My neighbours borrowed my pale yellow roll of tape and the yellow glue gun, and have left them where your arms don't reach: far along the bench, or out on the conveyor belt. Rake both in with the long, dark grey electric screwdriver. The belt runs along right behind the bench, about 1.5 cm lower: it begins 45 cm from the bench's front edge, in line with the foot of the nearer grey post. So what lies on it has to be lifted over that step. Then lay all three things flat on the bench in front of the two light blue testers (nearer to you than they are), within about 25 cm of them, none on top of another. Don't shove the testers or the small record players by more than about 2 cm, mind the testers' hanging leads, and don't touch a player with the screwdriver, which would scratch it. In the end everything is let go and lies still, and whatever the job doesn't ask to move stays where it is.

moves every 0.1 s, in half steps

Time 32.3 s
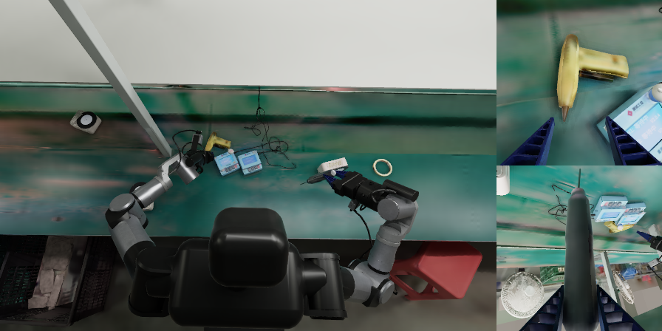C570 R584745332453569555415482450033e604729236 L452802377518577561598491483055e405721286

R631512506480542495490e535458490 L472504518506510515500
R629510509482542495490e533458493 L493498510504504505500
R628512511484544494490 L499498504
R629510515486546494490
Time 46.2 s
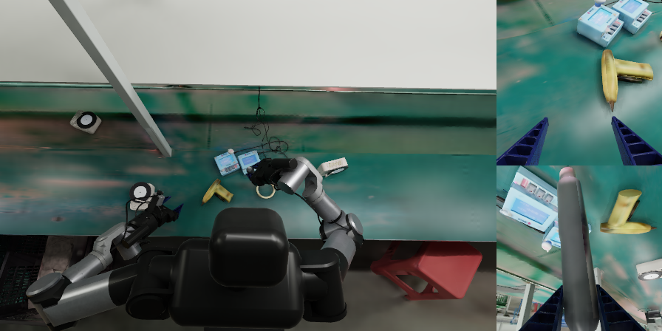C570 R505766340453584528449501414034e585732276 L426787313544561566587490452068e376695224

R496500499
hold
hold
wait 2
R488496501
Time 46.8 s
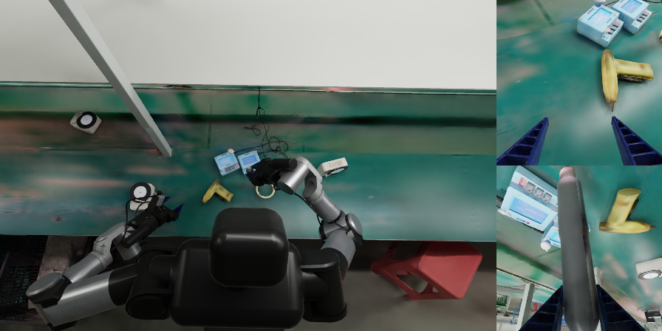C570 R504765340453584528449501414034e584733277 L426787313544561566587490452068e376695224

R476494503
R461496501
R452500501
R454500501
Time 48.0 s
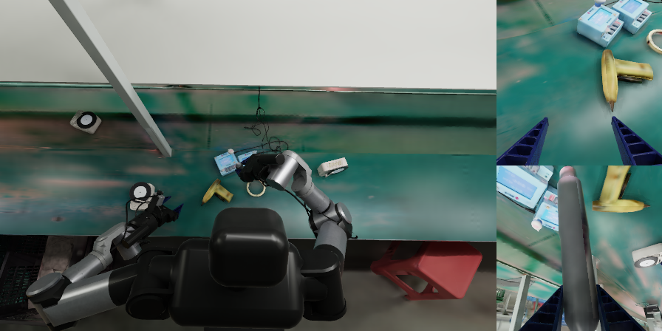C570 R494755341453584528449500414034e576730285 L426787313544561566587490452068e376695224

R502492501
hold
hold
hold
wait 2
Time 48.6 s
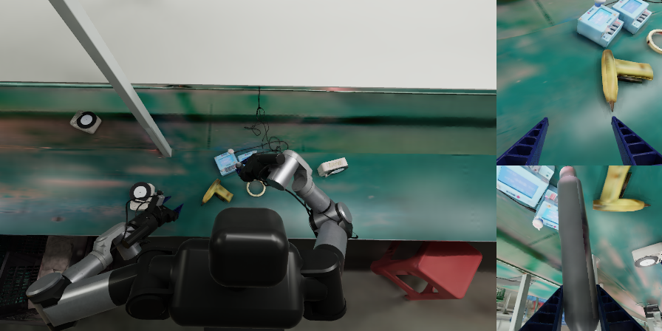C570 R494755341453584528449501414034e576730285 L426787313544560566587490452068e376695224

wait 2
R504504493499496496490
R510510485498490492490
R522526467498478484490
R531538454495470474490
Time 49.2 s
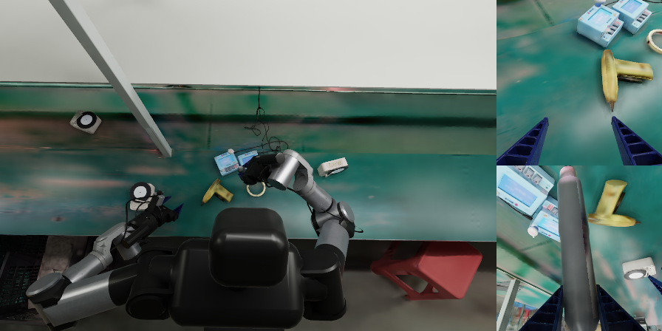C570 R497758336458588522460503408034e578728286 L426787313544560566587490452068e376695224

R543548440493460467490e526462520
R549552432492452463490e528454525
R553562431490452457490
R547564431492454457490
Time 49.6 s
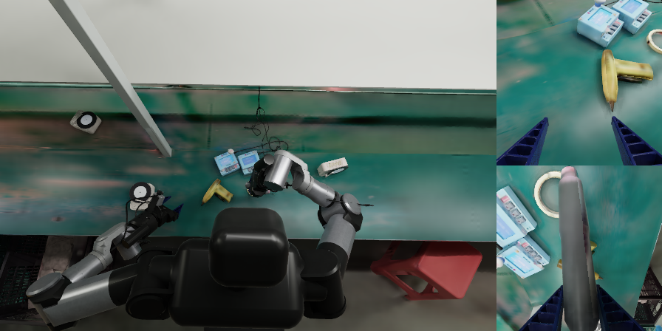C570 R507769322480598505495504400034e580721291 L426787313544560566587490452068e376695224

R525570443492464459490
R503576453495472460490e448480538
R483574469498486465490e436480539
R475572486502496470490
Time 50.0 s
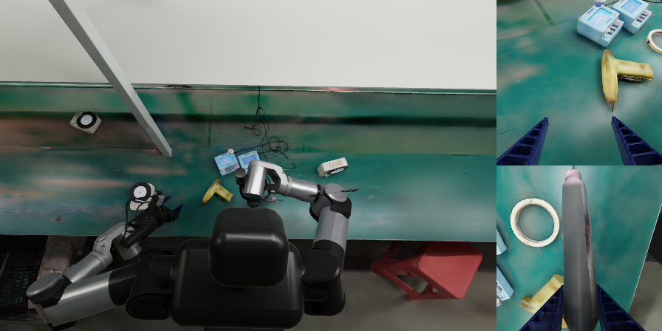C570 R507784314505600501512501401033e569718297 L426787313544560566587490452068e376695224

R466572491502498479490
R472578489500500479490
R476578490499502484490e436500508
R477572492501502487490e443496506
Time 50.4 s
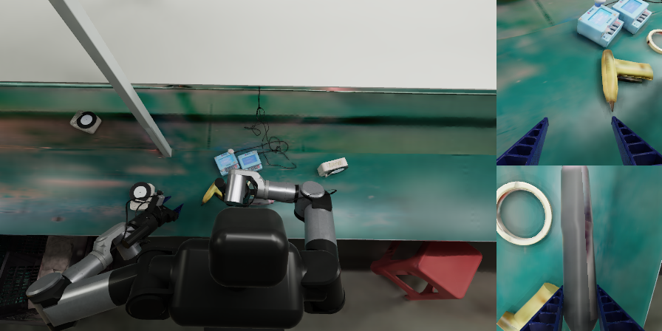C570 R499798312517599503512501401032e554721298 L426787313544560566587490452068e376695224

R484564496501500489490
R486562494500500492490
R490556494
R494552493
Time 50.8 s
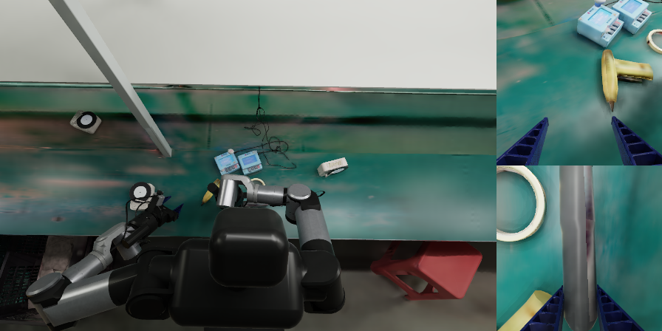C570 R495810312520598503512501401032e546723296 L426787313544560566587490452068e376695224

R495548495499502496490
R496544493e473506491
R496536493e477502494
R499530496
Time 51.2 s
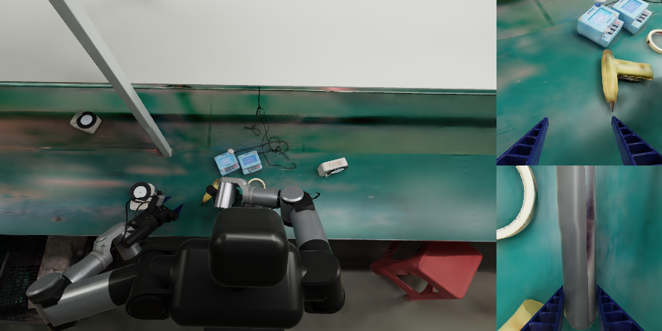C570 R493817311521598503512501401032e542724295 L426787313544560566587490452068e376695224

R501518496
R503508495
R503504495
R503504495
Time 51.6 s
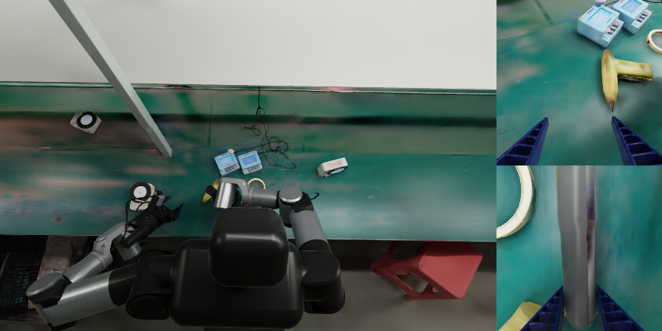C570 R493818311521598503512501401032e541725294 L426787313544560566587490452068e376695224

R503504495
R503504495
hold
hold
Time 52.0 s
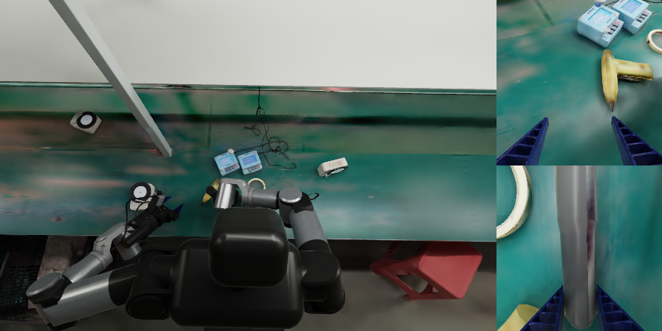C570 R494819311522598503512500401032e541725294 L426787313544560566587490452068e376695224

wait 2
R498502501499494498490
R495504504499490498490
R493504506502490499490
R494502508502492501490
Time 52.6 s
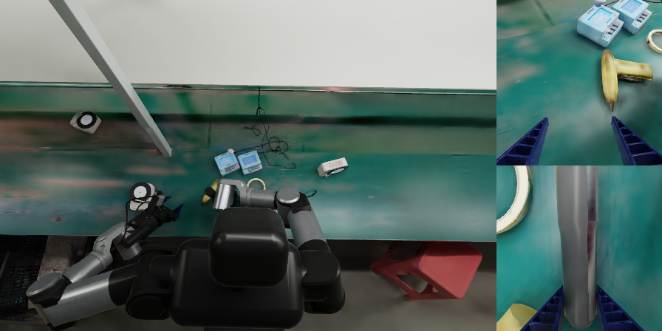C570 R493820310523597503517499401032e539725294 L426787313544560566587490452068e376695224

R494500508502494501514
R496500507502498501505
R496500507
R499500504
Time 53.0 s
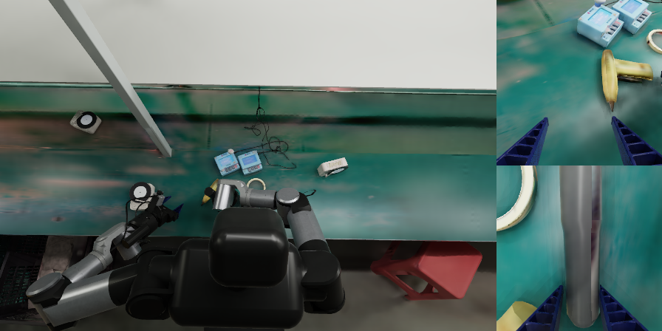C570 R493820311523597504518500402037e539725294 L426787313544560566587490452068e376695224

R499498502
hold
hold
R501500502500500500509
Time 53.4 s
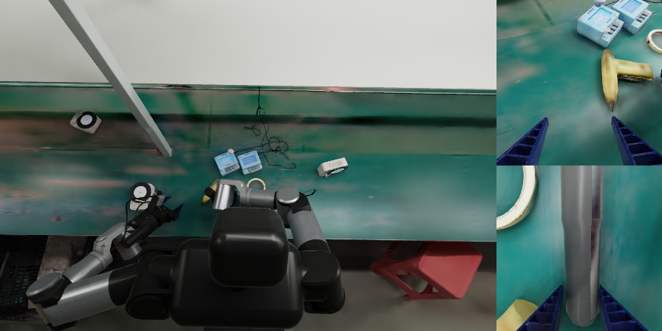C570 R493820311523597504519500402037e539725294 L426787313544560566587490452068e376695224

R501500502500500500509
R501500502500500500505
hold
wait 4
R498490499
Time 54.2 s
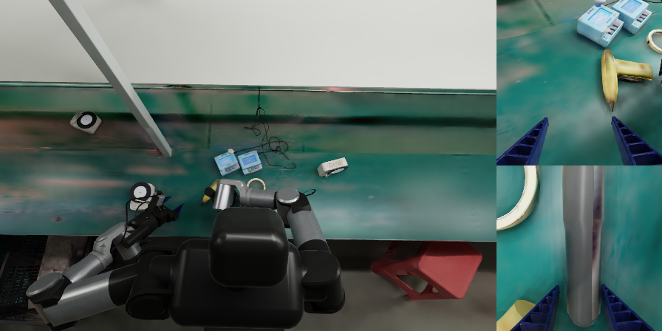C570 R493820311523597504519500402045e539725294 L426787313544560566587490452068e376695224

R496478499
R493452498500500500506
R491432498500500500506
R506414500501498502510
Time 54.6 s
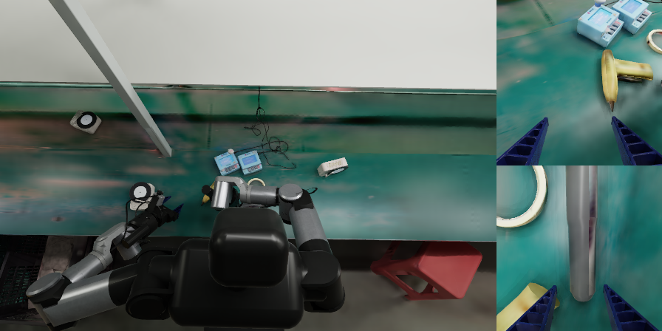C570 R492809311523597504518500402052e542720297 L426787313544560566587490452068e376695224

R526406503501498502507
R544404508500500500510e558444537
R550402509501498502507e562434536
R551414512502498499508
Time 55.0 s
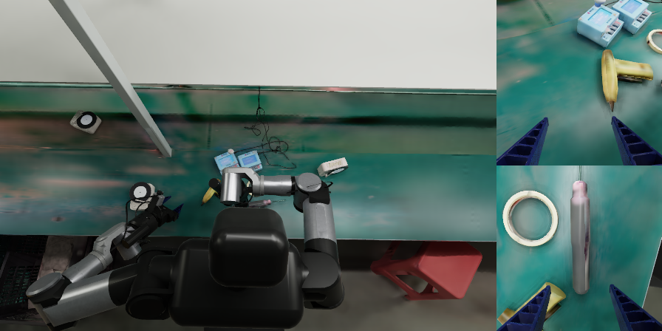C570 R502789313522597504518500402064e553710304 L426787313544560566587490452068e376695224

R541428507502498499505
R528452502500498500505
R517470501e518454513
R508486500e507462510
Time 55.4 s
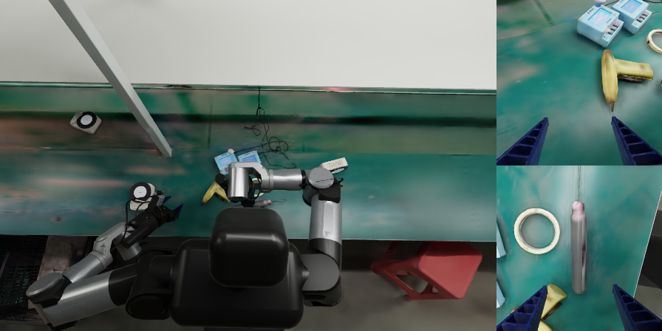C570 R507780313522597504518499402069e559703306 L426787313544560566587490452068e376695224

R505496505
hold
hold
hold
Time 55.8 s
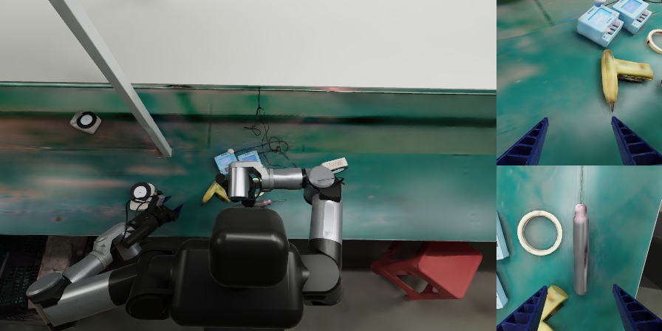C570 R507780314523597504519500402069e559701307 L426787313544560566587490452068e376695224

hold
hold
hold
hold
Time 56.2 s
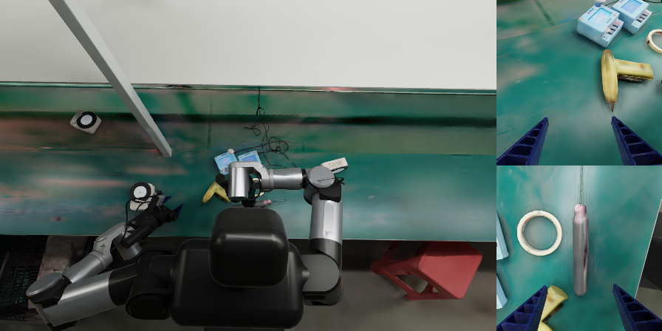C570 R508780314523597504519500402069e559701306 L426787313544560566587490452068e376695224

hold
hold
hold
hold
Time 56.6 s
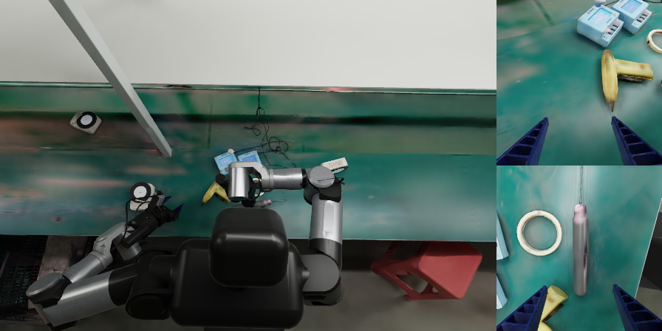C570 R508780314523597504519500402069e559701306 L426787313544560566587490452068e376695224

done
